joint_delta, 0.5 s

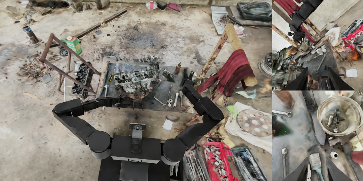R joints -87 49 90 -83 -93 -54 49, 600 -388 142, 55 -20 -81, -36 -93 -1, 29. L joints 78 -58 -95 114 28 -14 24, 357 71 181, 8 -99 -8, -74 0 -67, 33. Camera -180 -4 1205, 54 4 -84, 9 -100 1

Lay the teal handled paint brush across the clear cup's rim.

R538598504328503524456501 L500500500500500500500501
